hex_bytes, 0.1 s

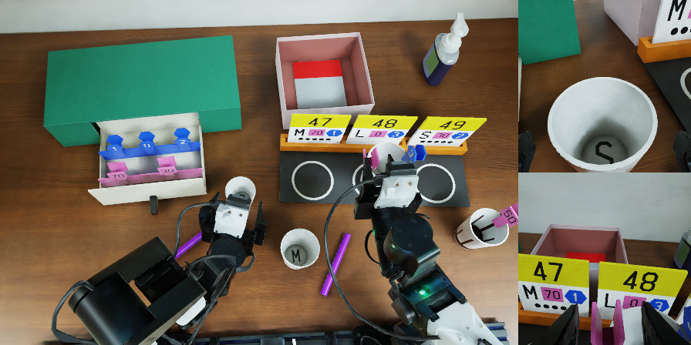R 217 703 284, -4 17 99, 100 -8 5, 37. L -32 838 254, 20 33 92, 98 0 -22, 85. Camera 897, 1 93 36, 100 -1 0

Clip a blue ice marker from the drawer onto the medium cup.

8008008008008008009CD8468007A27FE8107F61FD
